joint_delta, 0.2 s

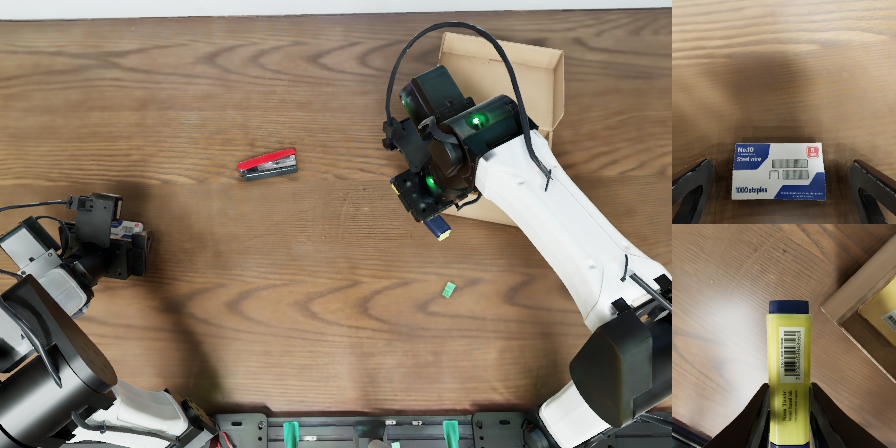R joints 26 101 89 -69 -6 -3, 315 -73 159, 8 15 -99, 52 -85 -8, 24. L joints 40 100 37 5 32 41, 321 401 18, 68 -12 -72, -17 -98 0, 84. Camera 28 37 895, 33 1 -95, -1 -100 -1

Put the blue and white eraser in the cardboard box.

R438533533479450316488 L493504493504490484499
